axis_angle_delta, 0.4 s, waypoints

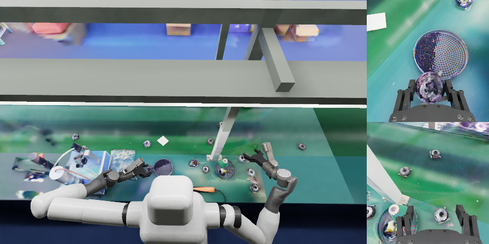R 369 -436 218, 76 32 -57, 37 -93 -3, 72. L 301 194 68, 44 -63 -64, -82 -57 -1, 51. Camera -88 -41 1282, 53 1 -85, 2 -100 0

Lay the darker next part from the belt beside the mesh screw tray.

left position: -4.5 -1.7 -1.5; rotation: -0.03 0.18 -0.98 4.1; gripper: 3.6
